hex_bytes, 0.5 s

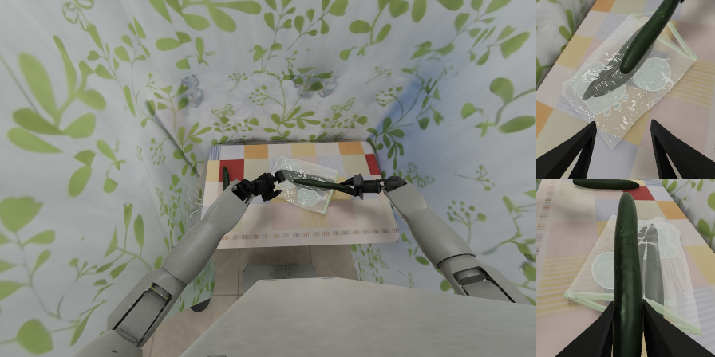R 334 821 343, -81 55 20, 16 -13 98, 28. L 31 767 331, 63 68 38, 39 15 -91, 57. Base. Camera 961, -1 90 43, 100 1 0

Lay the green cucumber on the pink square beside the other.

8F687A9919BD83A685FFF9F98819846718289D7514800800800
